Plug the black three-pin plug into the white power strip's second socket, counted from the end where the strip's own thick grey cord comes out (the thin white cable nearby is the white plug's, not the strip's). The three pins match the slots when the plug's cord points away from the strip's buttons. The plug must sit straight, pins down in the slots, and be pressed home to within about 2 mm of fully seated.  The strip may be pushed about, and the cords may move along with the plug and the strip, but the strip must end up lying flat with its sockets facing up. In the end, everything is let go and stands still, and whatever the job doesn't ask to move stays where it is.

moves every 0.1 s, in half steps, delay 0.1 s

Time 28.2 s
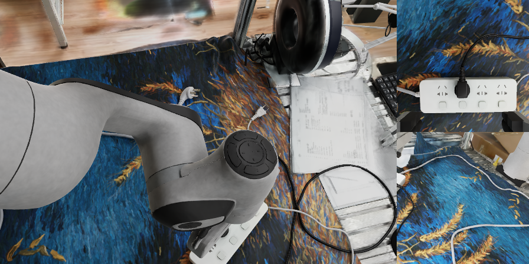C562 R526673293504600496565500576078e427556282

hold
hold
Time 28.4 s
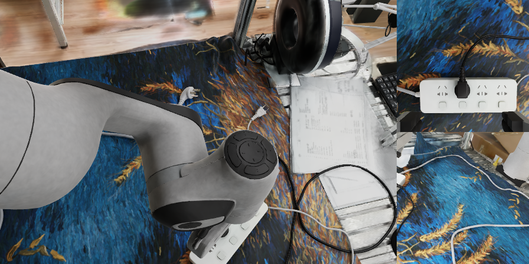C562 R526673293504600496565500576078e427556282

hold
hold
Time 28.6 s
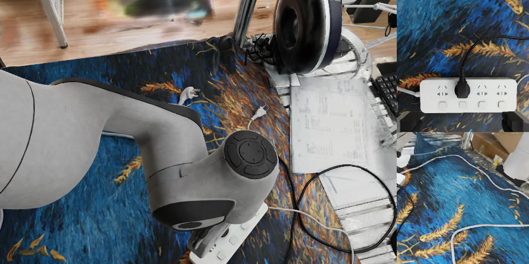C562 R526672293504600496565500576078e427556282

hold
hold
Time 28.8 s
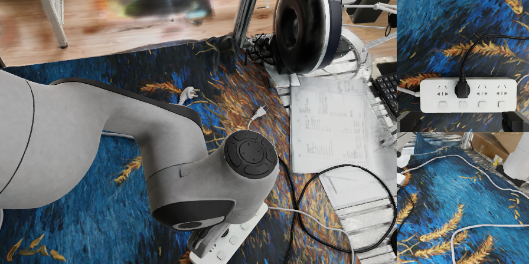C562 R526672293504600496565500576078e427556282

hold
hold
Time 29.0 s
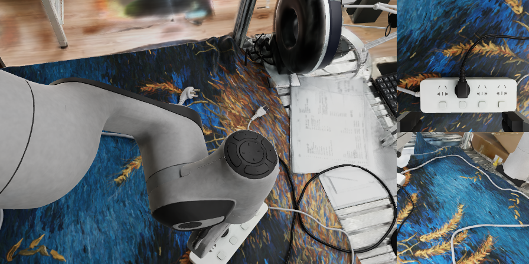C562 R526672293504600496565500576078e427556282

hold
hold
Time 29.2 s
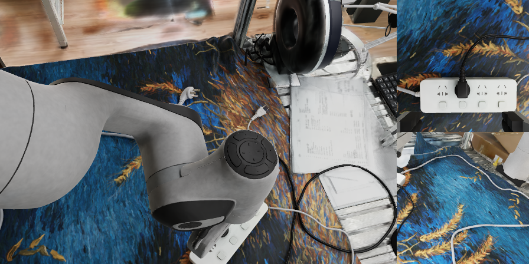C562 R526672293504600496565500576078e427556282

hold
hold
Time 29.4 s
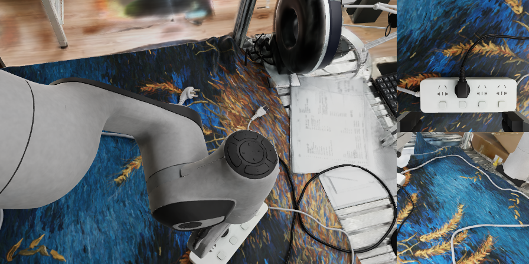C562 R526672293504600496565500576078e427556282

done
